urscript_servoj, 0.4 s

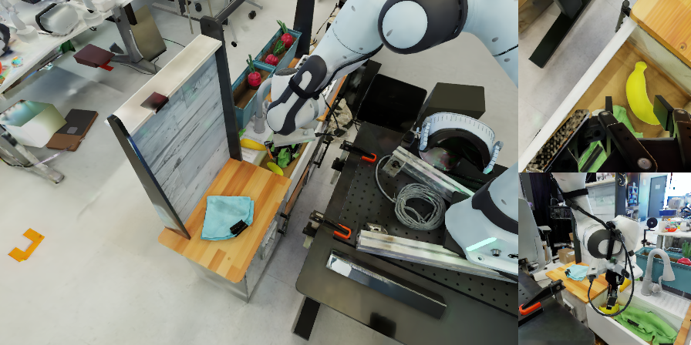R joints -17 63 4 -98 8 151 26, 547 -112 -7, -14 17 -98, 75 66 0, 46. Camera 323 494 854, 27 -49 -83, -88 -48 0
servoj([-0.3022, 1.1043, 0.0632, -1.7084, 0.1343, 2.6435, 0.4574])
rq_move(115)

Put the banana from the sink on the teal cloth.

servoj([-0.3125, 1.1259, 0.0845, -1.6802, 0.1363, 2.6672, 0.4314])
rq_move(116)
